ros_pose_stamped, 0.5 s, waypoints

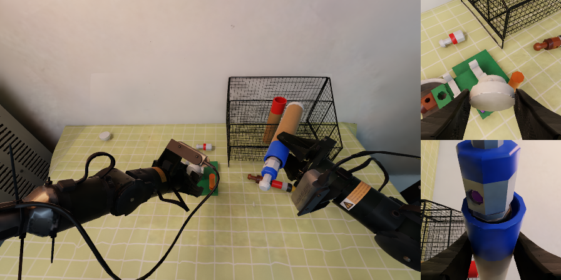R 273 -122 262, 81 59 0, 0 0 100, 40. L 286 83 138, 59 -41 -70, -57 -82 0, 43. Camera 20 22 548, 69 2 -73, 1 -100 -2
right_pose: {position: {x: 0.2729, y: -0.1216, z: 0.2617}, orientation: {x: 0.320, y: 0.632, z: 0.629, w: 0.321}}
right_gripper: {position: 0.0398}
left_pose: {position: {x: 0.2863, y: 0.0830, z: 0.1378}, orientation: {x: 0.879, y: -0.275, z: 0.371, w: 0.117}}
left_gripper: {position: 0.0426}

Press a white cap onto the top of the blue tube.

right_gripper: {position: 0.0000}
left_pose: {position: {x: 0.2004, y: 0.0215, z: 0.1899}, orientation: {x: 0.818, y: 0.005, z: 0.354, w: 0.454}}
left_gripper: {position: 0.0000}
